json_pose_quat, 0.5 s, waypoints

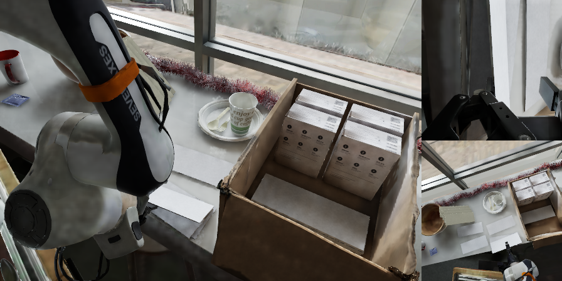R 328 -178 73, 64 29 -71, 68 22 70, 58. Camera 134 -542 603, 52 53 -68, 73 -69 2
{"arm": {"position": [0.328, -0.178, 0.073], "rotation": [0.192, 0.534, 0.755, 0.328], "gripper": 0.058}}

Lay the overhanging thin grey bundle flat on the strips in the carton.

{"arm": {"position": [0.328, -0.176, 0.075], "rotation": [0.189, 0.534, 0.758, 0.325]}}
